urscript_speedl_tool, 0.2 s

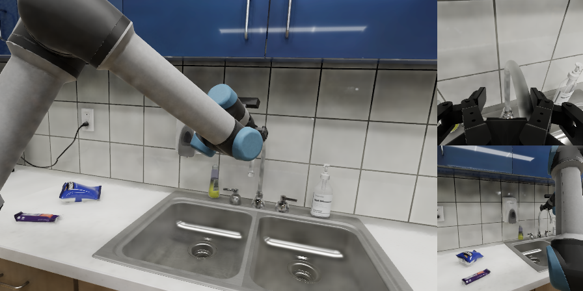R 138 108 870, 47 46 75, 85 0 -53, 60. Camera 429, 1 17 99, 100 -6 0

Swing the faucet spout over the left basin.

speedl(in_tool([0.001, -0.060, -0.001, -0.24, 0.03, 0.12]), a=5)
rq_move(76)
